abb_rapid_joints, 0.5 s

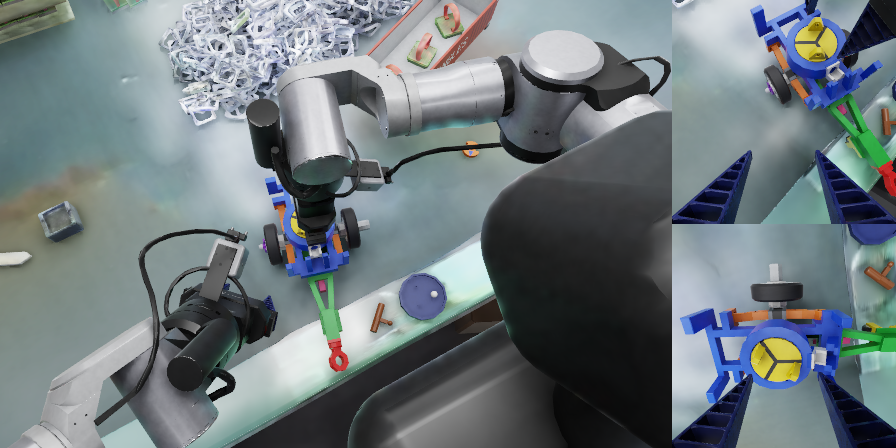R joints -85 -21 67 -77 -75 86 89, 377 45 146, 0 -1 -100, -96 28 -1, 67. L joints -68 95 -92 -139 40 30 45, 312 185 153, 40 -41 -82, -71 -71 0, 65. Camera 92 151 918, 31 -17 -94, -48 -88 0
T_ROB_R: MoveAbsJ [-85.1,-21.5,66.6,-77.1,-74.8,86.1,89.5], vmax, fine, tool0;
T_ROB_R: g_MoveTo 67.3;
T_ROB_L: MoveAbsJ [-67.6,94.7,-91.5,-138.7,39.8,29.8,45.3], vmax, fine, tool0;
T_ROB_L: g_MoveTo 64.7;

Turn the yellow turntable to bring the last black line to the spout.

T_ROB_R: MoveAbsJ [-84.4,-20.8,65.0,-74.9,-73.5,86.8,108.3], vmax, fine, tool0;
T_ROB_R: g_MoveTo 67.7;
